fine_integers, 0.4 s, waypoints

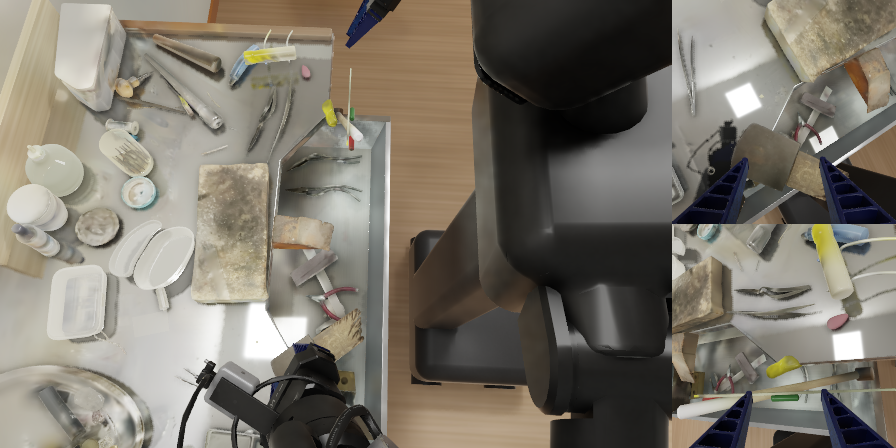R 241 -322 123, 59 39 -71, 0 -87 -49, 51. L 305 230 136, 34 -45 -82, -44 -85 28, 54. Camera 238 252 780, 2 -33 -94, -100 -5 0
24067,-32222,12307,-25198,2184,-8209,5119,30549,23008,13630,26208,-5332,6232,5436

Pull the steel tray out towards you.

16899,-30887,5910,-24967,4496,-4437,5024,22343,21156,10525,26282,-5841,-200,5007
